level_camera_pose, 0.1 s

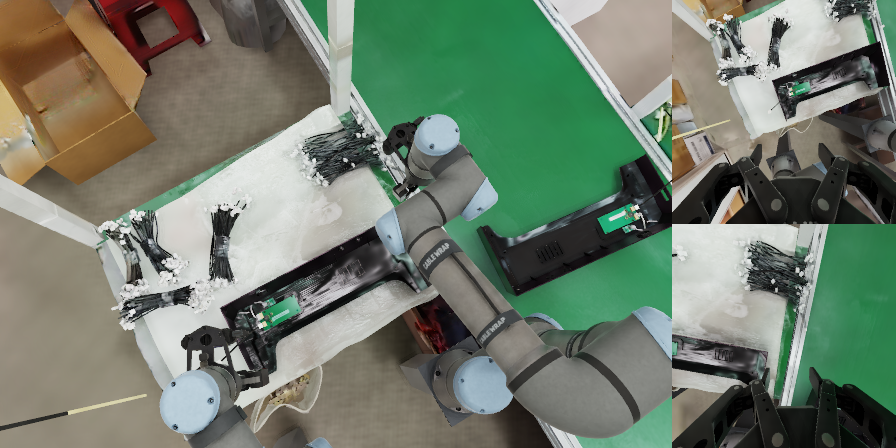R 187 1216 377, 1 100 0, 77 -1 64, 63. L -193 1054 -52, 0 100 4, 99 0 16, 87. Camera 1421, 0 97 23, 100 0 0
R547804344501600500577499564063 L452764237500600504599500516087

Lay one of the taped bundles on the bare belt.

R516806339500600500590500543068 L432754220500600501599500516088
